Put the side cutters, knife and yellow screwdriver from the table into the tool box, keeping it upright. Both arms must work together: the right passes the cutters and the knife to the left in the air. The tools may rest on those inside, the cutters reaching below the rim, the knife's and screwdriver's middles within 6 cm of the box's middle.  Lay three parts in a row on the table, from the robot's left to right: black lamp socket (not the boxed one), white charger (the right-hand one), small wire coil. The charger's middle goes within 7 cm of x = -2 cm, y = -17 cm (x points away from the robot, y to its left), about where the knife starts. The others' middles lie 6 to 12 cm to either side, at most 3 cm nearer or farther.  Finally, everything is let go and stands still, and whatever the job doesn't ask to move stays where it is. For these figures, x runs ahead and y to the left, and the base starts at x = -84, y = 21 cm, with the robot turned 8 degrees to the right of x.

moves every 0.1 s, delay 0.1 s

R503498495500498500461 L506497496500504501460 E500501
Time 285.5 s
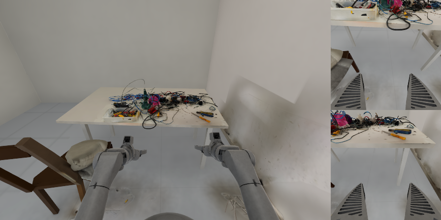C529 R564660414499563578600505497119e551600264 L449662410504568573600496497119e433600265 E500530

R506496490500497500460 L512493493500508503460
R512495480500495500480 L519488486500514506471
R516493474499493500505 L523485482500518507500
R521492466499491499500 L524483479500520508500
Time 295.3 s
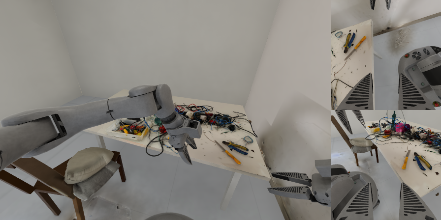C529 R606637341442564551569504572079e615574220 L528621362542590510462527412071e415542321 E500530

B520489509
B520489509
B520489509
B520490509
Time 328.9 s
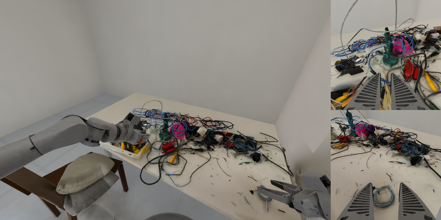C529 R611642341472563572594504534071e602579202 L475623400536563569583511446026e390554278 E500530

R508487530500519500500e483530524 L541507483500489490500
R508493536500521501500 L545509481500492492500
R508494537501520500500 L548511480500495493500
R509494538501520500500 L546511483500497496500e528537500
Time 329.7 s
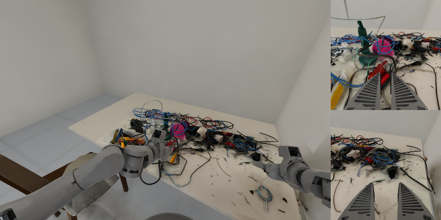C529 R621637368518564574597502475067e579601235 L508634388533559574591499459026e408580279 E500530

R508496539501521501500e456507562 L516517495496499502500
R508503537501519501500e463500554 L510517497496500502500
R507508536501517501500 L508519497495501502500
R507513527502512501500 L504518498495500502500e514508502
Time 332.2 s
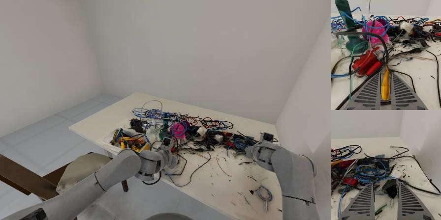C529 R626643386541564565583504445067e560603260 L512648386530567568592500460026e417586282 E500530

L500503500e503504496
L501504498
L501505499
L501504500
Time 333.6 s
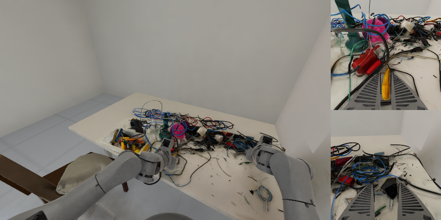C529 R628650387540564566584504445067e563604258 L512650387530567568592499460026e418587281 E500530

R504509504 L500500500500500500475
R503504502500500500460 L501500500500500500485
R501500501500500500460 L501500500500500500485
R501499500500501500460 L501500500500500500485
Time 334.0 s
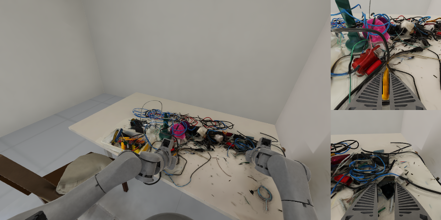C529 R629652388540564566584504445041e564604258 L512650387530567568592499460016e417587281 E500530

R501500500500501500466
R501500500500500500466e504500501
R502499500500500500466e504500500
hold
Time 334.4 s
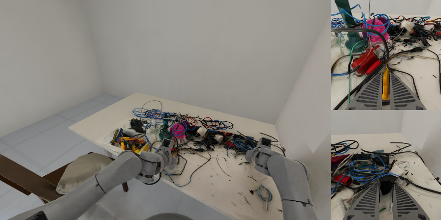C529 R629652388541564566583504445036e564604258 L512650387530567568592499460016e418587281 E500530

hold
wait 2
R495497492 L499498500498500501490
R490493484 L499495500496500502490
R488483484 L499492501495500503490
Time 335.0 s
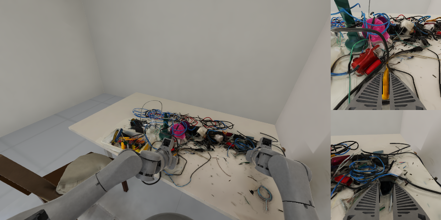C529 R628650386541563566583504445036e563604257 L512649386529569566592499460016e419587282 E500530

R490472488 L500490502495500503490
R483465486499494500490 L499491499496500502490
R472463484500488500490 L497492495497500501490
R462479477500482499490e525502463 L495494491498501501490
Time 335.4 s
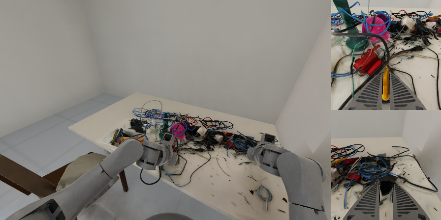C529 R621639381537564568586504450036e563604253 L511647386527574561592500460016e421586285 E500530

R456495471499479499490e536500445 L495494489498501501490
R457503466498478498490 L493496484e498506489
R457501468500478498490 L492496481498500501490e497506487
R455502468500478499490 L493498477
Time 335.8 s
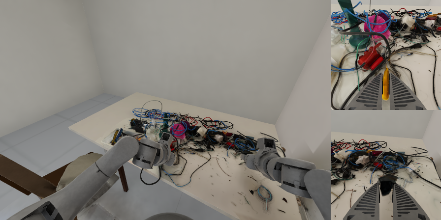C529 R603636371515564576597504477036e575603236 L508645381526576559592500460016e420587283 E500530

R454503467499478499490 L491497479499500500490
R453502468499477499490e546469454 L489498476
R452501468499477499490e545465459 L489498474499500501490
R452504468499477499490 L489498473e484496487
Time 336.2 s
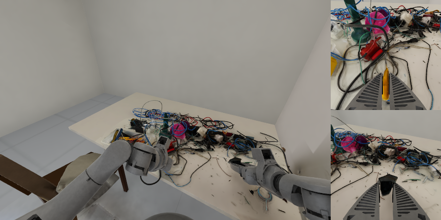C529 R583636359491563577600504508036e591593216 L505644372525577558592500460016e417589277 E500530

R451506468499477499490 L489496474e483496484
R466521476500484499490 L486489477502500499490
R478536484500489499490 L489484475504500498490
R489534491499495500490 L493479481508500496490
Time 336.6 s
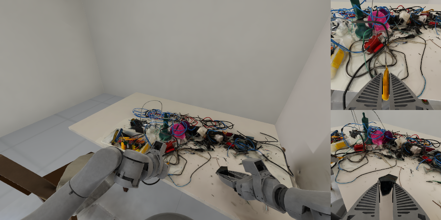C529 R566641349472564572594503534036e602582207 L500640362526576559592500460016e411588268 E500530

R498523497 L496476491512500494490e473488464
R500515500 L493475496514502494490
R500511500 L489476499513504495490
R499505501501499500528 L479483506510509500490
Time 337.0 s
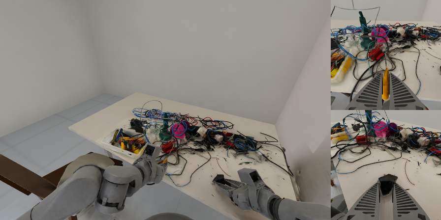C529 R565651348470564570593504536036e603581205 L498630360532563571591500458016e400581256 E500530

R499501501501499500528 L471488514507513504490
R499500500500499500526 L465494520504514507490
R499501499500500500505 L464499521502513508490e478451505
R500489499 L463499523502513509490e485458506
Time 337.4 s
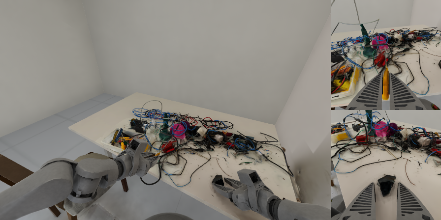C529 R565651348469564571593504537062e603581205 L486625368543559568580509441016e386559254 E500530

R500477499 L464499523502514509490
R510464506 L464497525502514508490
R521458512499501500500 L464494527503513508490e496480508
R537472524500503500500e506512526 L464493528503513508490e499491508
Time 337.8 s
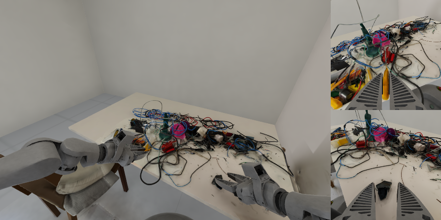C529 R568641350470564571593504536062e605581207 L474625375548563561567517428016e382547257 E500530

R549490533500504500500e508513531 L466494526502513507490
R558498538500505500500 L466492528503514507490
R558497539500504500500 L465489530504514508490e503503517
R558496539501504500500 L465487532504513508490e505509519
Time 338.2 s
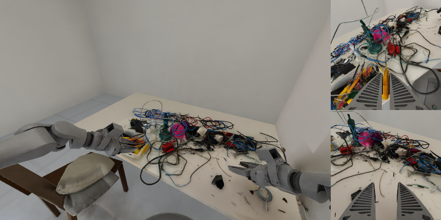C529 R591637364474565572595504530062e609584221 L458625385552569550546526415016e383545264 E500530

R559494540501505499500 L469489530503513506490
R559494540501505499500 L468488534504513507490
R559494541501504500500 L466487538504513507490
R559495541501504500500 L470489542503509506490
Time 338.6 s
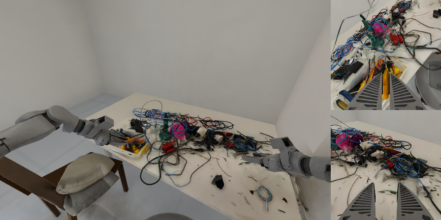C529 R614637379479565573597505524062e615583235 L444626394553574540526531409016e387547275 E500530

R560493541502505499500e510495543 L474491545503505506490
R556497538502505499500e506496541 L483496540502503505490
R550501536501504500500 L489501536501501503490
R534508525 L496504526
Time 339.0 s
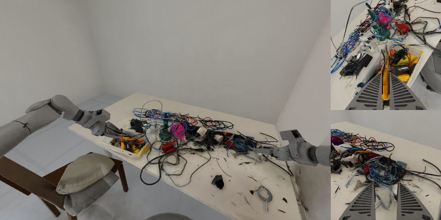C529 R635640392483565574598505518062e618582249 L434628409549578539520533408016e393548289 E500530

R520511516 L500505517e509493517
R506508507 L501503507e503494507
R502500504 L499495506
R500498502 L500496502
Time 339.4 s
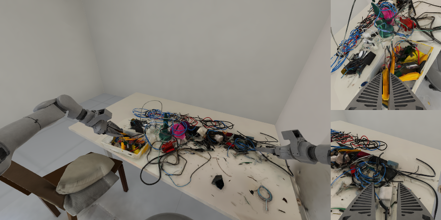C529 R640643396485564575598504517062e619581255 L434630413549578539520533408016e396547295 E500530

L501498501
L501498501
L500498500
hold
hold
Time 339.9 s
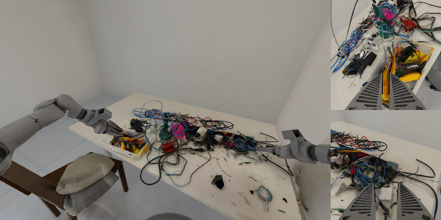C529 R640643396484564575598504517062e618582255 L434629413549578539520534408016e396547294 E500530

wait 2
R499507498501503500500 L501499498501496500490
R499513497501506500500 L502499497501492499490
R499518496500505500500 L501502491499486496490
R500519497 L501502489499481495490
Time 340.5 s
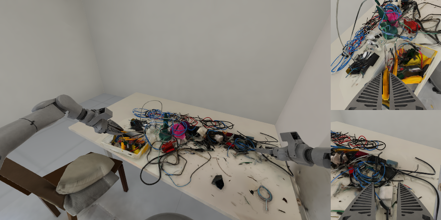C529 R640646396488563576599503513062e616584254 L435627414547576545528535411016e393547290 E500530

R500517498 L502505485499479495490
R502511500 L503508482499479495490
R501505501501501500460 L503510482498479495490
R501501501501501500460 L504511482498479495490
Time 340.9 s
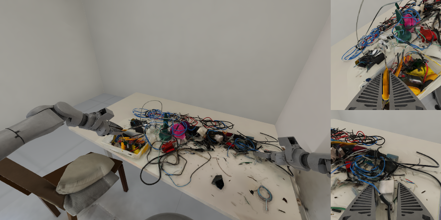C529 R640652395489564576599504512052e614586253 L436624412538570560556534424016e387550276 E500530

R502500500500500500460 L506511483498479495490
R502500499500500500461 L509512483498480494490
R502500499500500500461 L511511485499480494490
R501499500500500500461 L512511486499479494490
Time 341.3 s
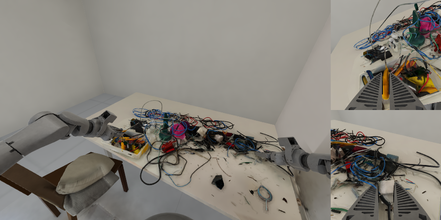C529 R640652396488563577599504512041e614586253 L436624408521567572581529449016e389561268 E500530

L515511487499479493490
L516509489499480492490e533549498
L517508491499480492490e540548501
L515506493500479493490
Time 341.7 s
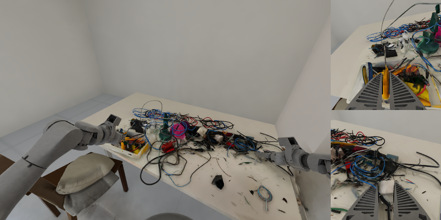C529 R640652396489563577599504512041e614586253 L438626404503565576595522477016e402579267 E500530

L518506494500480492490
L520506495500480492490
L517505497501479493490
L519505497501480492490e560522504
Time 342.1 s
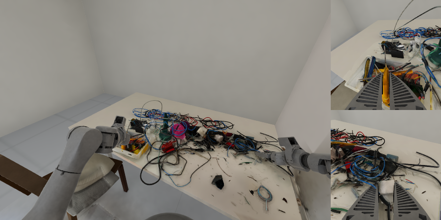C529 R640652396489563577599504512041e614586253 L441627403484564575599515508016e425595268 E500530

L519506498500480492490e559514505
L517505499500479492490
L517502501501480492490
L517502502502481493490
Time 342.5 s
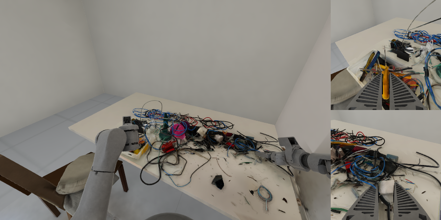C529 R640652396489563577599504512041e614586253 L444629402469565570594507535016e446600270 E500530

L513502502501486495490e550496504
L513502501500490495490e542495503
L512501501500495496490
L507500501
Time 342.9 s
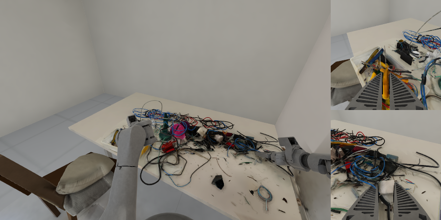C529 R640652396489563577599504512041e614586253 L448629402460566564585501552016e462599272 E500530

hold
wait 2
R508498506 L501508501
R516496512 L502516501501501500490
R516482513 L502517499
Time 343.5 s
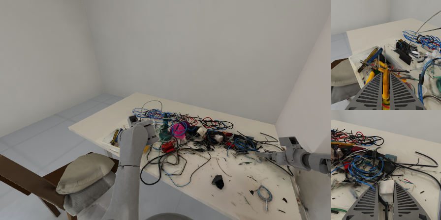C529 R642652396488564576599505512041e615585255 L449631402461566564585499552016e463599272 E500530

R513468512 L499515498e504502492
R493462496500499499490 L500509499499500500516e508500495
R475459482500497499490 L504505499499500499516
R457484463499494499490 L503502500500501500514
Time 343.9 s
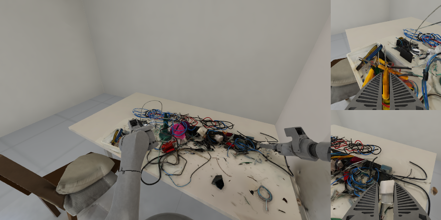C529 R644638398488563577599504512041e618582255 L448635402461566565585500552023e464600270 E500530

R449502454498493500490
R445512450498493501490 L500498499
R446510451498494500490 L500494500
R446509451498494500490 L501490499e510497502
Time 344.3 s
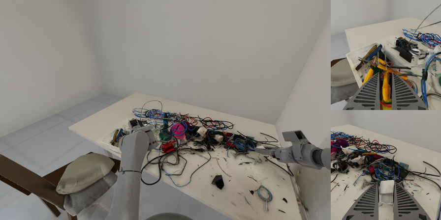C529 R625634382482563576598503521041e617582238 L449635402461565565586500552030e464600270 E500530

R447506452499494500490 L501486500e512496503
R448506452499494500490e480501454 L502482499
R448505453499494500490e478498455 L499479498501502500500
R448505453499494501490 L494479494503505501500
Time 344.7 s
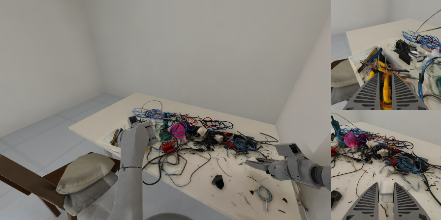C529 R601636361475564573595503530041e610582217 L448628402461565565586500551030e466599269 E500530

R450507454499494500490 L492480490504507502500
R465521467500496500490 L489487486503508502500
R475536478500497500490 L489492486504508502500
R491531490 L488495486504507503500
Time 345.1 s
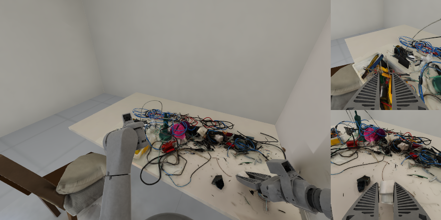C529 R587642348470564570593504537041e604580205 L445621398466560572590498544030e461602265 E500530

R498522498 L489497487503507503500
R501515501 L492497489502506502500
R500511502 L493498490502505502500
R500505502501500500522 L496499493501504501500
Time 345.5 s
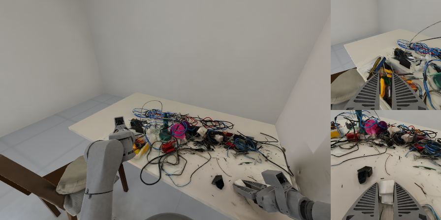C529 R585651346469565570593504537041e602579203 L440619394470556578593500536030e451604257 E500530

R500500502501500500522 L496499495501503500500
R499498502501500500520 L500499497
R499498502 L501501498
R499486502 L502501499
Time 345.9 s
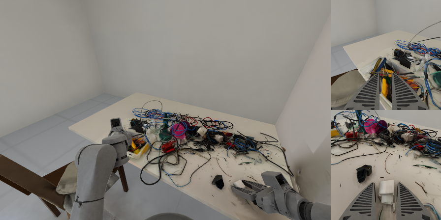C529 R586652346470565570593504537060e602579202 L439618393472554579594500533030e448604253 E500530

R499474502 L502501499
R499464486 L503501499
R500458470 L503501499
R501469451e480471456 L502501499e493500500
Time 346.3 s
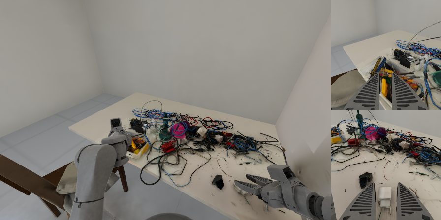C529 R587639345470563571593503537060e602576199 L439618393472554579594499533030e447604253 E500530

R502482439e468461447 Le493500500
R504490448 L498500500
R503493461
R502496480
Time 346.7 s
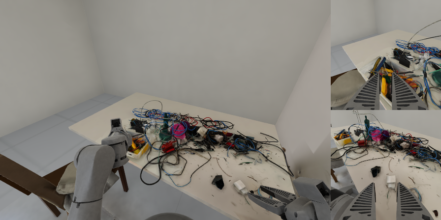C529 R589631324469564571593504537060e594564183 L439618393473555579595500533030e446604253 E500530

R500499493
hold
hold
hold
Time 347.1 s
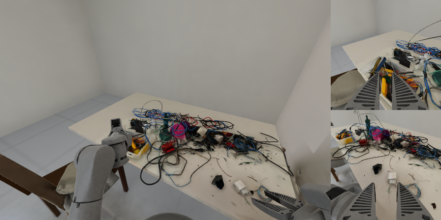C529 R589631322469564570593504537060e592561180 L439618393473555579594499533030e446604253 E500530

hold
hold
hold
hold
